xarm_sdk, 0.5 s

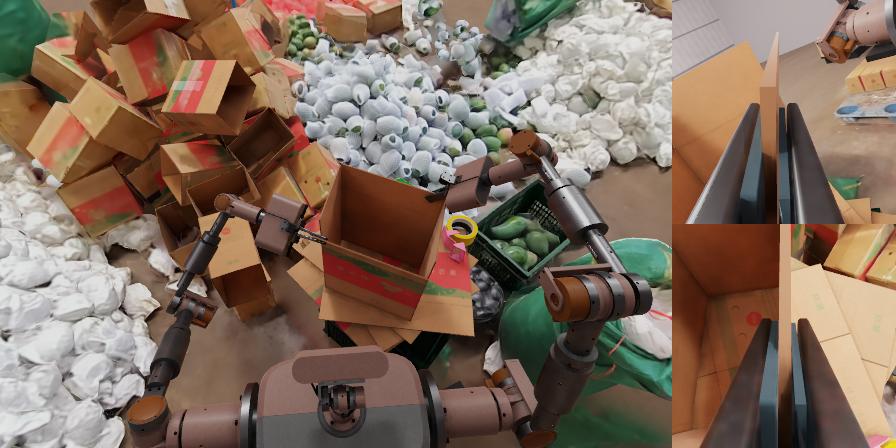R 503 -275 1132, 30 60 -74, 89 -46 -1, 3. L 402 23 1112, -46 -89 1, -78 41 -47, 3. Camera -119 12 1940, 56 -3 -83, -6 -100 -1
right.set_servo_cartesian([503.1, -274.6, 1131.5, -179.4, -41.9, 62.4])
right.set_gripper_position(33)
left.set_servo_cartesian([402.1, 22.6, 1111.5, -89.1, -62.2, 151.6])
left.set_gripper_position(34)

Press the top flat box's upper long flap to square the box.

right.set_servo_cartesian([497.0, -292.0, 1133.0, -179.5, -41.9, 63.2])
right.set_gripper_position(0)
left.set_servo_cartesian([402.2, 22.5, 1111.5, -89.1, -62.1, 151.6])
left.set_gripper_position(0)
